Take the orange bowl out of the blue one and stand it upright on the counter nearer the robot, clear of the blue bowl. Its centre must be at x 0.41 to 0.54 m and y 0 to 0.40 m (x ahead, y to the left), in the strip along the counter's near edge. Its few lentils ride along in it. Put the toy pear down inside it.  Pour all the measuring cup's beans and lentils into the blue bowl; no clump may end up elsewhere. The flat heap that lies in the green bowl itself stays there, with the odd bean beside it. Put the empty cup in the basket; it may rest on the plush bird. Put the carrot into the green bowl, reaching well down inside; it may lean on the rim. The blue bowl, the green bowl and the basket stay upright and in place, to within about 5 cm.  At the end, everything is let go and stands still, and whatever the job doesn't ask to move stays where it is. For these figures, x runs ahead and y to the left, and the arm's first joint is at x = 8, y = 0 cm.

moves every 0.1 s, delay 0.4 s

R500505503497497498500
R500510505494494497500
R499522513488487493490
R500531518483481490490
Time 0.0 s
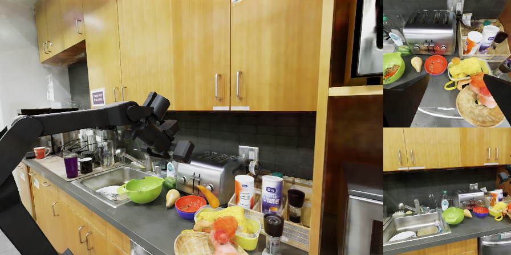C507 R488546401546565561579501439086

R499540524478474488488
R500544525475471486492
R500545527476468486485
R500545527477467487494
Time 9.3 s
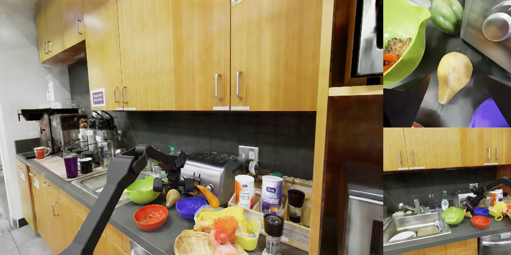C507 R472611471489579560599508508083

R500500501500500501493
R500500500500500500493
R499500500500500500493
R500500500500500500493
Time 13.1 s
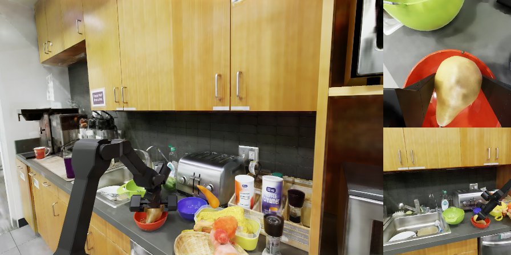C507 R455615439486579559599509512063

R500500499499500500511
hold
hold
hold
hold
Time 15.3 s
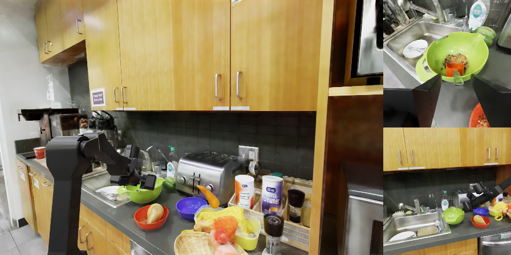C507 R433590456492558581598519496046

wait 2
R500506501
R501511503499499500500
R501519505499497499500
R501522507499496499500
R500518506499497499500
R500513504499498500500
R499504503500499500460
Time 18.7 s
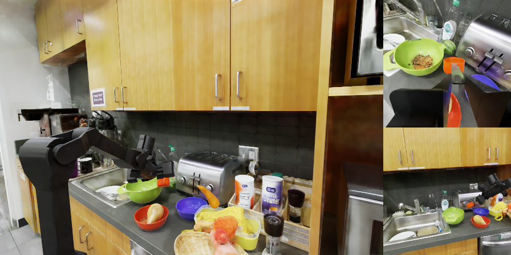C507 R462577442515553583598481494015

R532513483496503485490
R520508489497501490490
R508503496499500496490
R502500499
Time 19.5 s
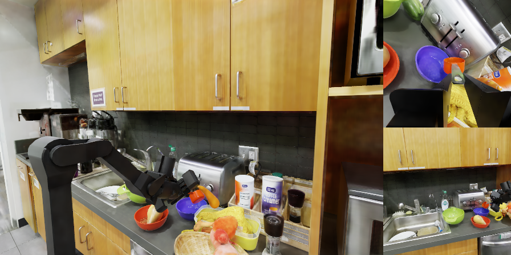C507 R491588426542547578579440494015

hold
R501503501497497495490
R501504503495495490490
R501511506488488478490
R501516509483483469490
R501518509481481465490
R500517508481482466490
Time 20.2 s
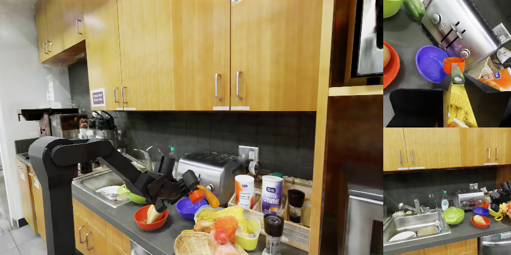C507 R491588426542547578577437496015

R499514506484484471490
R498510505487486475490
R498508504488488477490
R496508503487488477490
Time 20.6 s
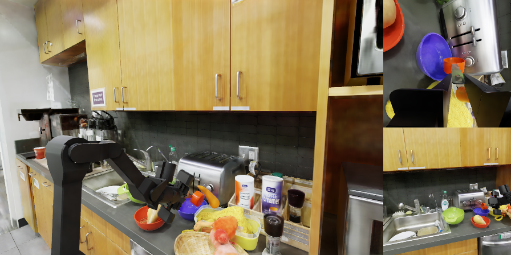C507 R491595429541547578544415529015

R495506503487487476490
R494505502487487476490
R493504502487487476490
R492504502487487475490
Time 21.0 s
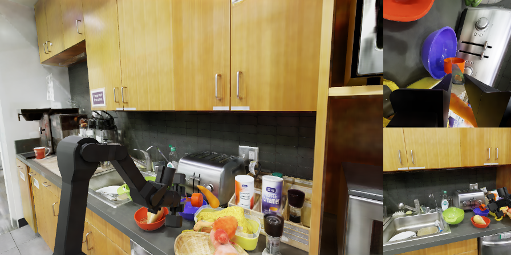C507 R491599430541547578505414550015

R494503501489489480490
R495502502492492485490
R498502501496496493490
R499500500499499498490
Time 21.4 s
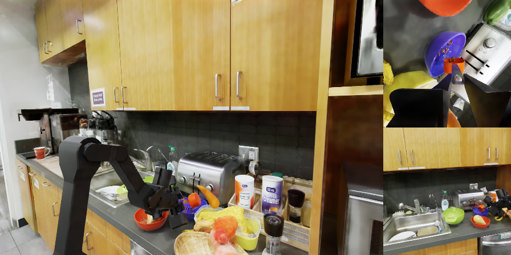C507 R489601431542547578467428562015

hold
hold
hold
hold
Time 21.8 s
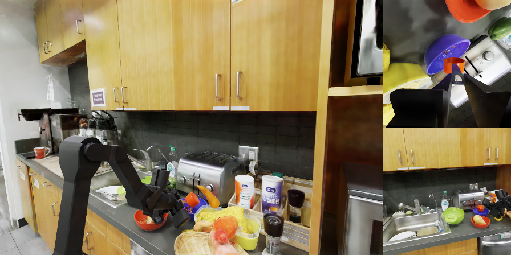C507 R487602431542547577449442563015

R500497499502502504490
R500493498504505508490
R499484496510511519490
R500476493515516528490
R499469491520521536490
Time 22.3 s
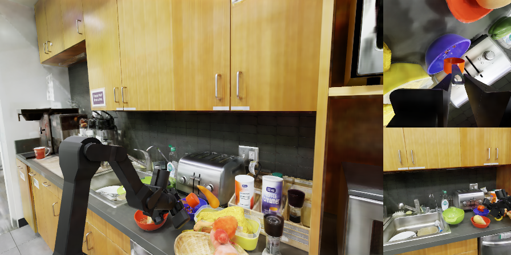C507 R487601431542547577450441563015

R499467490521524539490
R499470483522526540490
R499474477523526539490
R498482468522528536490
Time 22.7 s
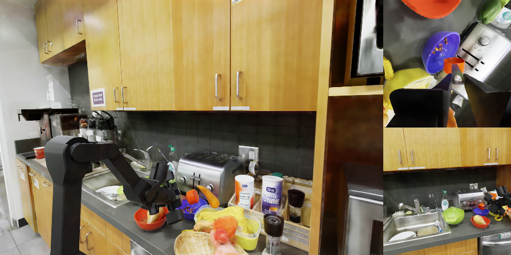C507 R487594429542548577482421559015

R498488461522529535490
R498494453522530533490
R499497449522530530490
R498499448523530528490
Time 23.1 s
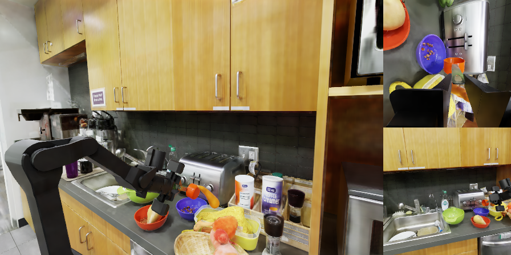C507 R486582422546548575544415527015

R499500447524530526490
R498501447525530526490
R498501448525530525490
R499511452525528522490
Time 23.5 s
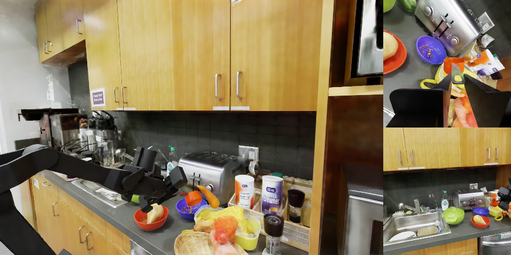C507 R485579404556548567578441477015

R499522455523526519490
R500538467517520513490
R501548477512515509490
R501543487507509505490
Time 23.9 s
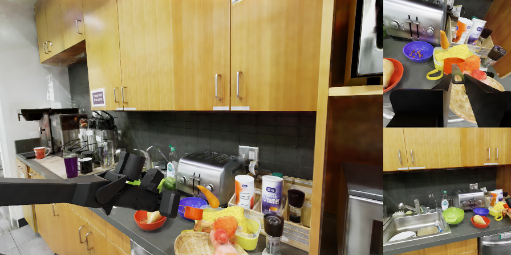C507 R485578384567548556570484430015

R501532491505506503490
R500520496503503502490
R500514497502502501490
R500506499
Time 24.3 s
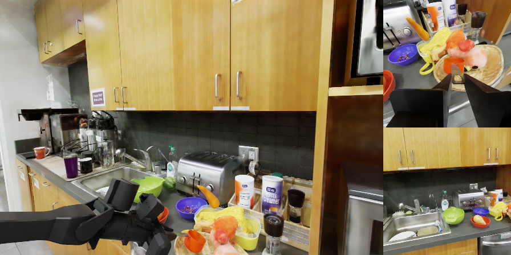C507 R485592371573549548549511414015

R500502499
hold
hold
hold
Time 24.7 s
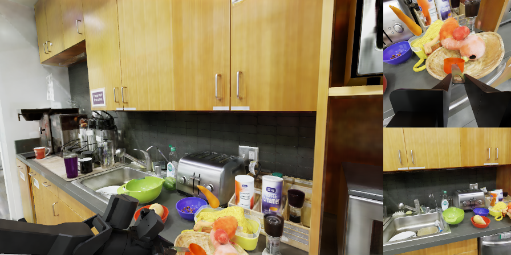C507 R485600369574548546545516412015

hold
R500500500500500500528
R500500500500500500528
R500500500500501500525
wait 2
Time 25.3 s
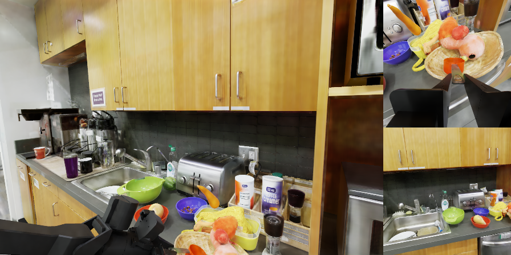C507 R485600369575548546544516412016

hold
hold
hold
R500494499
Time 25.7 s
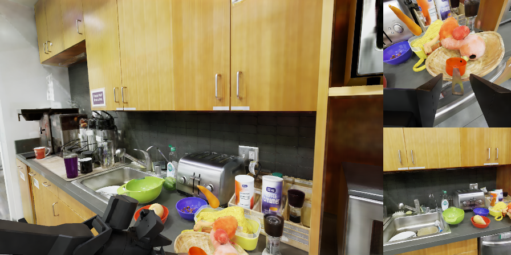C507 R485600369575548546544516412042

R500487499
R499475501500500501500
R498468503501501502500
R501471517506505509500
R504479529510509515500
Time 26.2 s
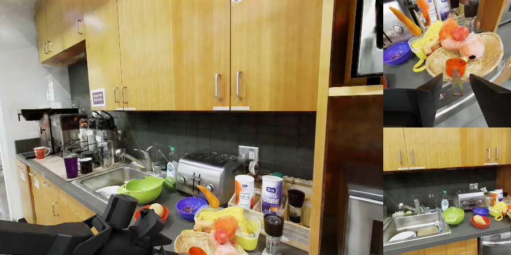C507 R485599369575548546544516412042

R513482543514513520500
R519483549516515523500
R522481553516518524500
R522482554515519524500
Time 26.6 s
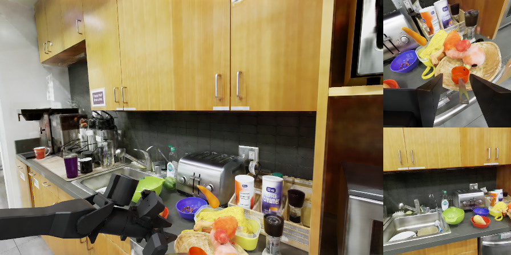C507 R486588373573552545539524411042

R522483553513520524505
R522482553513521523505
R519484549511520521505
R517486545510519519500
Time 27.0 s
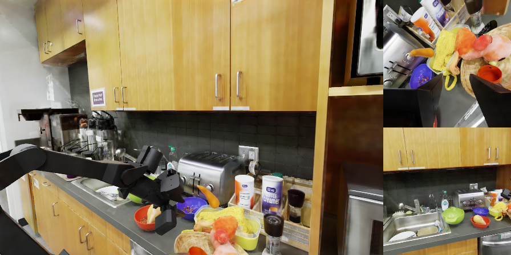C507 R494581392564565541506549413042

R513490531506513513500
R508494519504509508500
R503498508501504504500
R501499503
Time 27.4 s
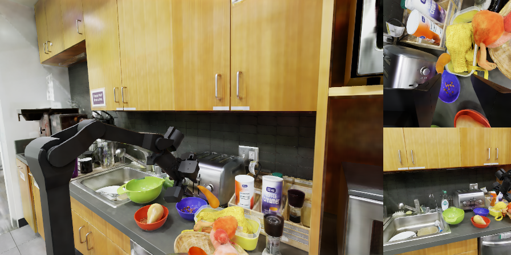C507 R502575412554577534466558426046

hold
hold
hold
R503507503
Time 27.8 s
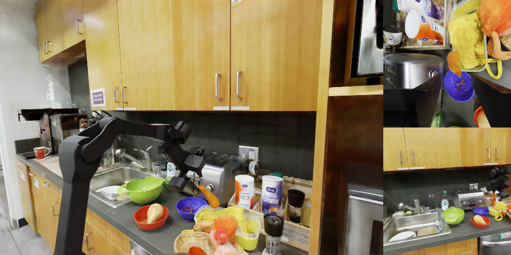C507 R506574419550581532452556433046

R507512506
R515524512
R520532517
R517528514
R511517509
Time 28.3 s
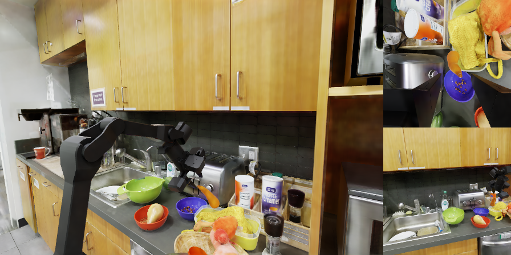C507 R506575420550581532452556433046

R505505504501500499494
R502502502500500499494
R500501500500500500488
R500500500500500500488
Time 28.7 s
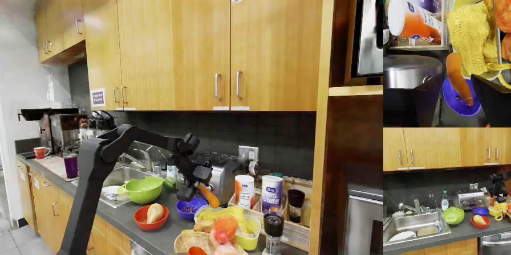C507 R513586425549581531451556433046

R500500499500500500488
R500500500500500500488
R501500500500500500494
R500499500500500500489
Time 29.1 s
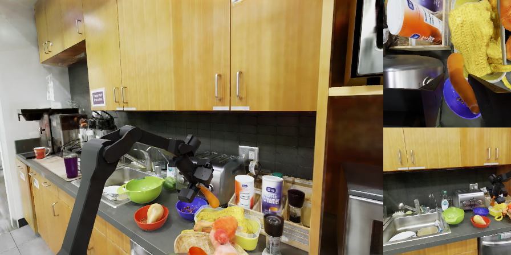C507 R513587426550581532452556433030

R500499500500500500490
R500500500500500500494
R500500500500500500491
R500500500500500500494
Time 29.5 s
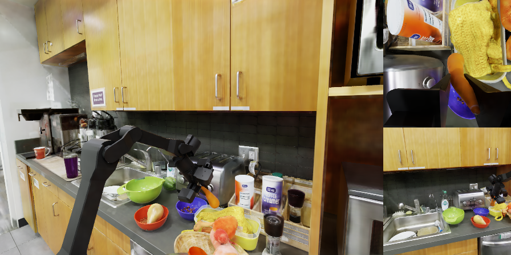C507 R513587426550581532452556433018

R499493501500500500494
R499485500500500499504
R489469502503500494500
R481457502506500489500
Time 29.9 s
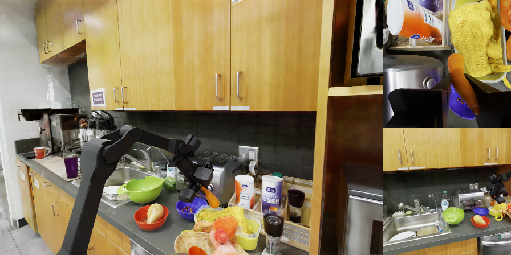C507 R513587426550581532452556433016

R472459505501491484500
R467467507495483481500
R462483510485470479500
R460494512477462478500
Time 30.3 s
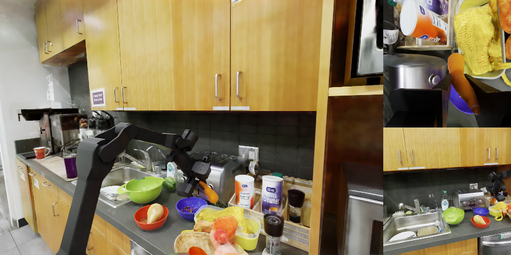C507 R511579426554577534455560434016

R460499513474458476500
R459499514475457476500
R460499515476456474500
R460500515477456473500
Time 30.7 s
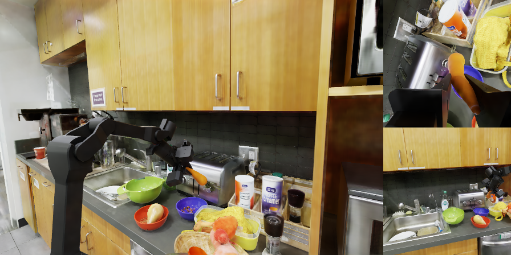C507 R497567431560567544494559420016

R459501516479457471500
R460502517481458470500
R460503518482458469500
R462504518482457468500
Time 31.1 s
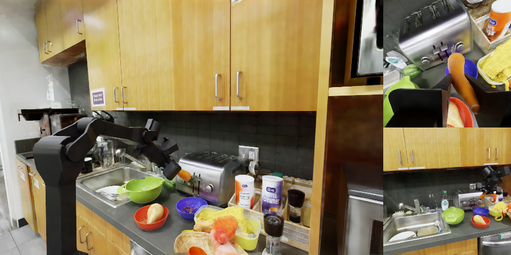C507 R480567437550566557560521423016

R462505520484457467500
R462505521486458466500
R462506521488458465500
R462506522489458465500
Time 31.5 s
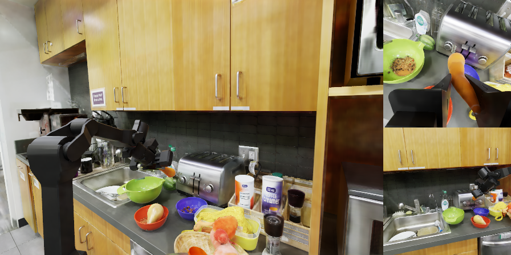C507 R463568443538564566592474472016

R465506521492461467500
R467505519494464469500
R477504513497475478500
R486502508498484485500
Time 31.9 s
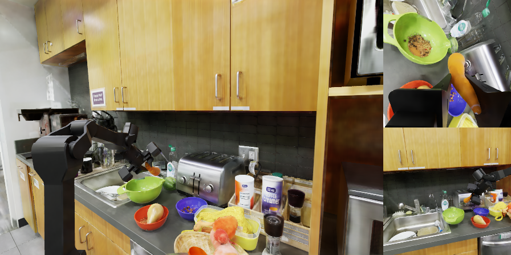C507 R448571451524564573569436533016

R494501503499493494500
R498501501
hold
hold
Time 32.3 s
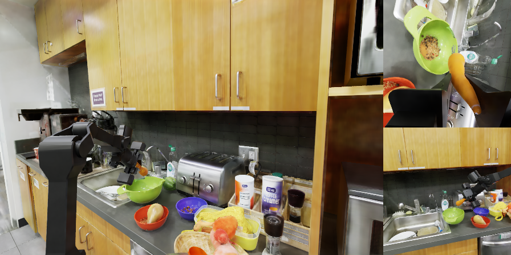C507 R436574457512563577522423560016

hold
R499508501
R498516502
R496535503
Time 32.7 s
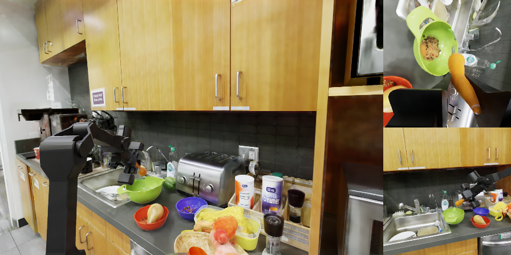C507 R435574457511563577516423561016

R494550504
R494549504
R496540503
R497525502
R497518501
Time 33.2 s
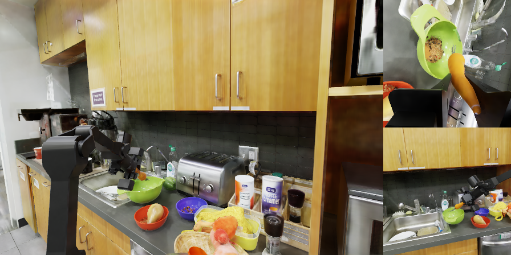C507 R434583458511563577516422561016

R499507500
R499503500
hold
hold
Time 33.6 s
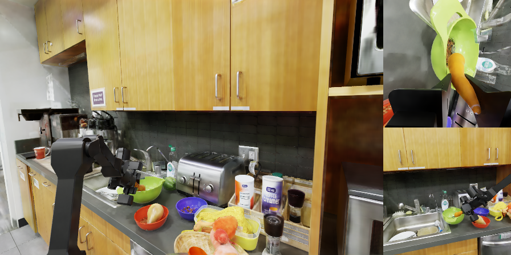C507 R433598459511563577516423561016

hold
R500500499499499500533
R500499499499500501533
R500499499500500500522
R500498499
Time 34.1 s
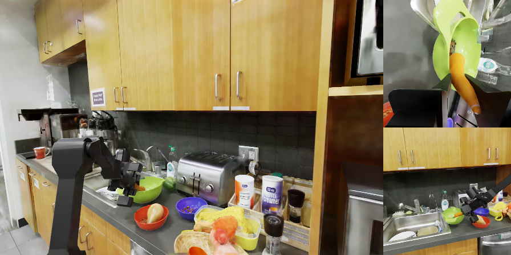C507 R432599459511563577516423561016

R499496495
R499493492
R497485482
R496481473
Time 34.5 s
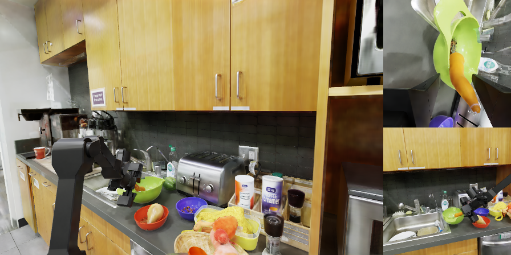C507 R433599459511563577517423561049

R495477469
R495477469
R496483477
R498490485
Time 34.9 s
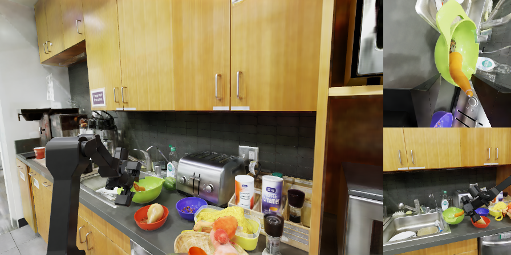C507 R432595454511563577516423561048

R499496494
R499499498
hold
hold
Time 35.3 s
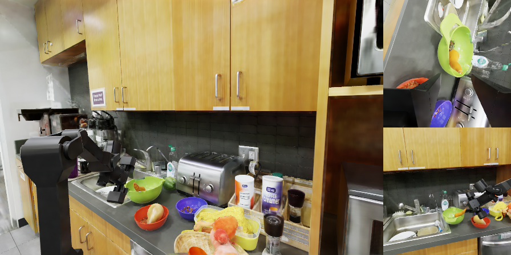C507 R430586444511563577516423561048

hold
hold
hold
hold
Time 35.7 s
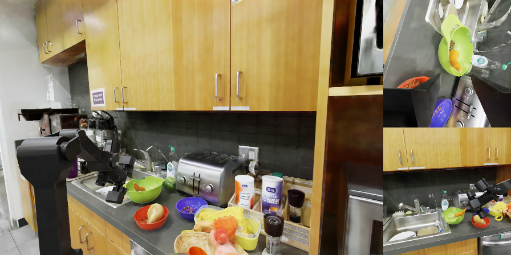C507 R429586443511563577516423561048

hold
hold
hold
hold
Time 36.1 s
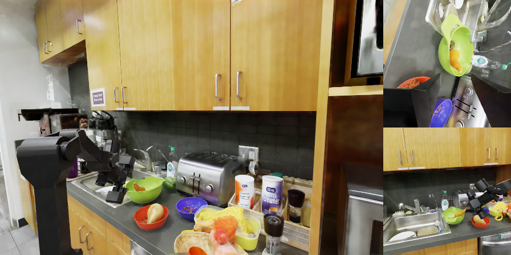C507 R429586443511563577516423561048

hold
hold
hold
hold
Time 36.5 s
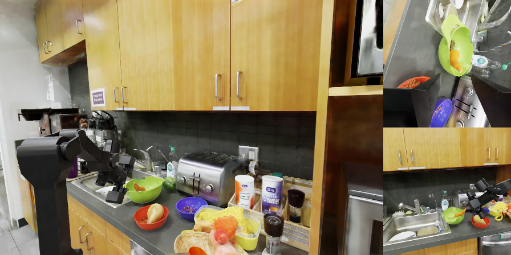C507 R429586442511563577516423561048

done
